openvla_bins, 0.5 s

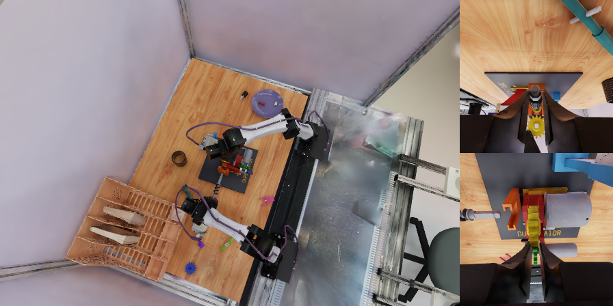R -2 28 1247, -20 23 95, 32 -91 28, 12. L -80 220 1254, 9 6 99, -95 -31 11, 16. Camera 1349, 0 -30 -95

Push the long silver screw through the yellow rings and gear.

128 130 135 128 128 128 0 128 128 128 128 128 128 0
